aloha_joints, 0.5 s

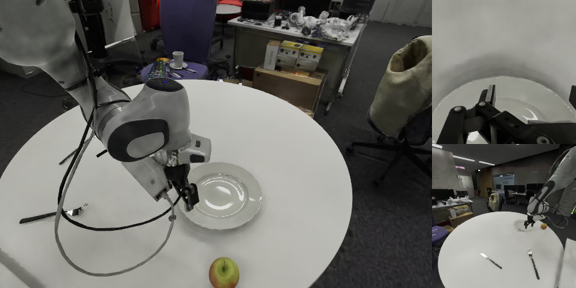R joints -13 23 -5 -134 6 158 -5, 488 -161 63, 0 0 -100, 30 95 0, 88. Camera 156 -454 610, 68 37 -63, 49 -87 2
[-0.227, 0.396, -0.080, -2.339, 0.099, 2.755, -0.091, 1.00]

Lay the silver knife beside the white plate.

[-0.191, 0.329, 0.150, -2.420, -0.123, 2.759, -0.692, 1.00]
